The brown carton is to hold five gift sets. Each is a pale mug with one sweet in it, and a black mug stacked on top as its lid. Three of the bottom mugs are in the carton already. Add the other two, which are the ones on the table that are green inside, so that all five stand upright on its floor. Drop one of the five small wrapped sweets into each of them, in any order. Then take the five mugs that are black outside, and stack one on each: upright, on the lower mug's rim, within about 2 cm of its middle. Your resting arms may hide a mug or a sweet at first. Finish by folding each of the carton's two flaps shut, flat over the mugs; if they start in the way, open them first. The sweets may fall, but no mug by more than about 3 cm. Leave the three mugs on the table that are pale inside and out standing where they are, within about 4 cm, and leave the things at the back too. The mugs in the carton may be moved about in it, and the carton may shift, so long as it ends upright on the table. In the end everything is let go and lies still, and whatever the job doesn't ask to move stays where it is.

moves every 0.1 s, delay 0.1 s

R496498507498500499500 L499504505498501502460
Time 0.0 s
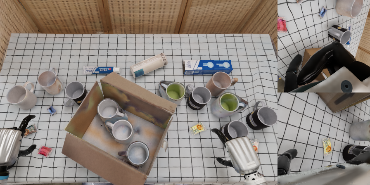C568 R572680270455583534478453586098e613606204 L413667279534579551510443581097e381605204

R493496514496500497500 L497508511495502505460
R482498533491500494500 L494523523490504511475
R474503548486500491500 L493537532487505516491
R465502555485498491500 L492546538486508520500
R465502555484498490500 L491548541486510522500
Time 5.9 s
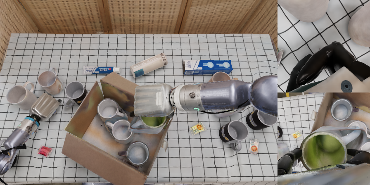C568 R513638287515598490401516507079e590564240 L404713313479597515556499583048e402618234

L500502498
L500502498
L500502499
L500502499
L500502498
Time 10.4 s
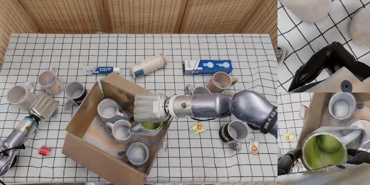C568 R512655288515599491401515507079e591576243 L404712312478597515555500583000e400616234

L500500499500500500509
L500500499
hold
hold
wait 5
R501506499 L500495500500500500540
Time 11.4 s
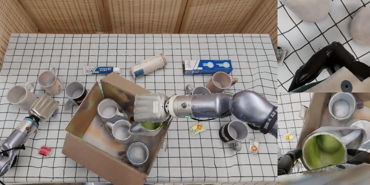C568 R512655288514599491401515507079e591577243 L404712312478597515555500583000e399615234

R502512498499500499490 L500490500500500500540
R502525499 L501483502500500500529
R501536501 L502478503500500500514
R501543501 L502488503500500499507
R501545500 L501501501
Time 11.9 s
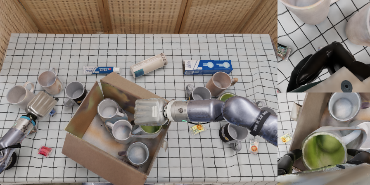C568 R513667287515598490402516506079e591584244 L404706312479596515555499583041e397609235

R501543501 L501505499
R500541500 L501502499
R500533500
R500528500
R501519501
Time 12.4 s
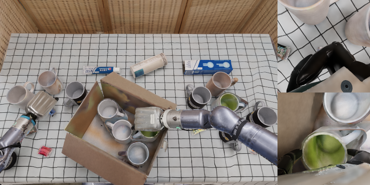C568 R513687287515598490402516506079e588599245 L404706312479597515556499583041e397609235

R500513500
R500506501500500501518
R500503501500500501518
R500502501500500500513
R500501501500500500505
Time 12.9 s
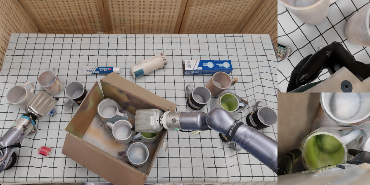C568 R513691288515598490401515507085e587604244 L404706312479597515556499583041e397609235

hold
hold
R501492500
R501482500
R501460502501501500508
